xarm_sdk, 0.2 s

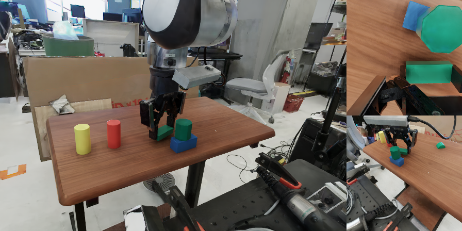R 523 81 19, -1 0 -100, -39 92 0, 60. Camera 112 310 273, 78 -49 -40, -50 -86 9
arm.set_servo_cartesian([523.4, 80.5, 19.3, -180.0, -0.6, -156.8])
arm.set_gripper_position(613)

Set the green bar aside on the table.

arm.set_servo_cartesian([530.9, 82.9, 13.0, -179.9, 0.0, -156.7])
arm.set_gripper_position(205)
